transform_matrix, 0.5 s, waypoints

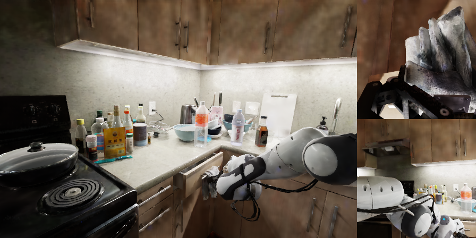R 818 -323 -128, 70 -23 -67, 32 95 0, 87. Camera 262 419 396, 76 -63 -18, -63 -77 3
matrix: -0.640 0.317 0.700 0.818 0.214 0.948 -0.234 -0.323 -0.738 0.000 -0.675 -0.128; gripper: 0.087

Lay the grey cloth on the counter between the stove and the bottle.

matrix: -0.624 0.326 0.710 0.825 0.218 0.945 -0.243 -0.327 -0.751 0.004 -0.661 -0.119
